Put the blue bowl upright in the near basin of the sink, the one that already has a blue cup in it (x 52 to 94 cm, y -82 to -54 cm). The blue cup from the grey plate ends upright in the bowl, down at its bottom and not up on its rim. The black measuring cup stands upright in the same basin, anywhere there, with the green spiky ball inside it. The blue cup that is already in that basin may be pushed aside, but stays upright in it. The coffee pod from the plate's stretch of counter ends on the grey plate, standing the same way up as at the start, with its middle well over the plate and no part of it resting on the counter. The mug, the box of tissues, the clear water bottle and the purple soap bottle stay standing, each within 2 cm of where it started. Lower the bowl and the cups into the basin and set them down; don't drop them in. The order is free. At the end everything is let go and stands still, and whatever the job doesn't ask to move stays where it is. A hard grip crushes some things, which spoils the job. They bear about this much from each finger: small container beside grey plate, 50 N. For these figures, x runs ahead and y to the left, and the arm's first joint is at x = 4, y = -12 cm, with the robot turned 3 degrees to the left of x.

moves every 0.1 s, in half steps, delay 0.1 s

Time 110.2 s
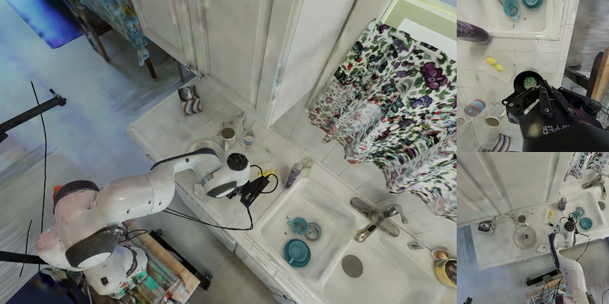C563 R515762334504600504435506424004e414651282

R581516445
R581520445
R583524445
R583528445
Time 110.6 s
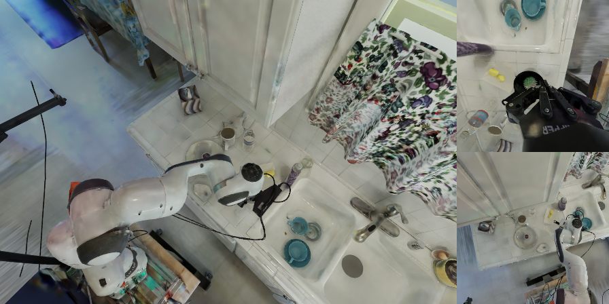C563 R528765325504600504435506424004e421655284

R582530447
R582534449
R583538449
R583540451
